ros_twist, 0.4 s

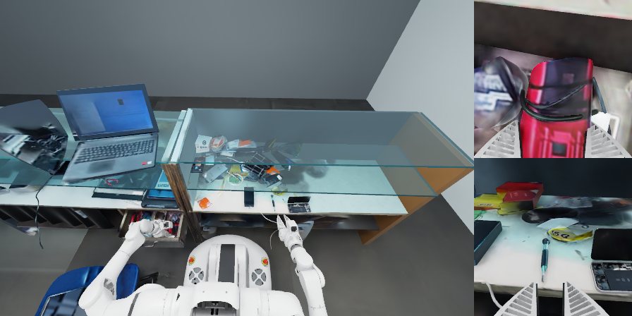R 455 -319 476, 87 9 -48, 10 -99 1, 26. L 473 405 239, 35 -17 -92, -92 -22 -31, 71. Camera -73 -58 1569, 68 1 -74, 1 -100 0

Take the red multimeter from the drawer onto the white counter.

right_twist: {linear: {x: 0.000, y: 0.000, z: 0.000}, angular: {x: 0.00, y: 0.00, z: 0.00}}
right_gripper: {position: 0.028}
left_twist: {linear: {x: 0.003, y: 0.007, z: 0.044}, angular: {x: -0.07, y: -0.16, z: -0.02}}
left_gripper: {position: 0.061}
